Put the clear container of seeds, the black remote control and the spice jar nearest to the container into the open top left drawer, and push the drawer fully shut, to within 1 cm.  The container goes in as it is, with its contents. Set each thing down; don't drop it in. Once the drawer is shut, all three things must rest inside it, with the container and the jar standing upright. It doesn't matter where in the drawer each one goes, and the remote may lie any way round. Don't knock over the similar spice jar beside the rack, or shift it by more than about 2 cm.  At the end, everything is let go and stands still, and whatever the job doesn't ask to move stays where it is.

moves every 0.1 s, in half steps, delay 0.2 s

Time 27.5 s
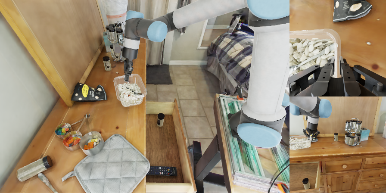C544 R479612401481595473473521594009

R679476403494530501491
R686476397494532499491
R690482395494532499491
R689486393494532499491
R674520395496530499491
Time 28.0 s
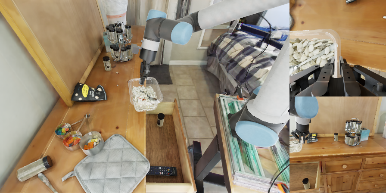C544 R504607388477594474487523596009

R658552400496528499491
R618606412496518501491
R583650424498510500491
R541684441
R513702453
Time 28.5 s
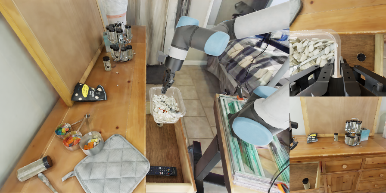C544 R526612375474594476500525597009

R496712460
R490714463
R491716467
R491718471
R493716479
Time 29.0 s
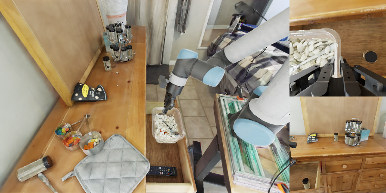C544 R528641369474593476501525597009

R494714485
R496686488
R498660490
R501616492
R501582494
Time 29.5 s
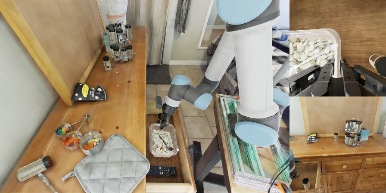C544 R526675367474593476501525597009

R503554493
R503536495
R501522496
R501512496
R501508496500500500525
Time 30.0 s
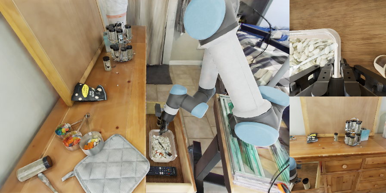C544 R526685366474593476501525597009

R501506496500500500525
R501504496500500500525
R501504496500500500525
R502502498500500498515
hold
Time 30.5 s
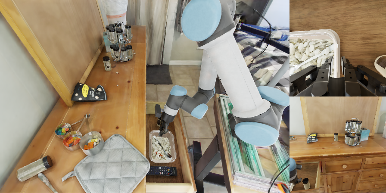C544 R526686366473593476501525597026

hold
hold
hold
hold
R498498502
